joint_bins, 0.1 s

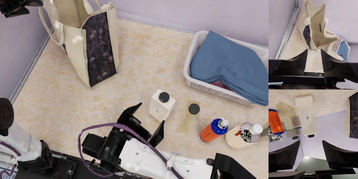R joints 81 111 85 -72 56 -68, 214 -8 178, 79 -23 -57, 38 91 17, 86. L joints 24 98 122 -66 19 -18, 400 404 362, 77 -2 -64, 33 -84 43, 50. Camera -11 -4 801, 44 9 -89, 24 -97 2

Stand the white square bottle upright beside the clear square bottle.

127 128 140 120 122 131 255 128 125 127 126 126 129 148
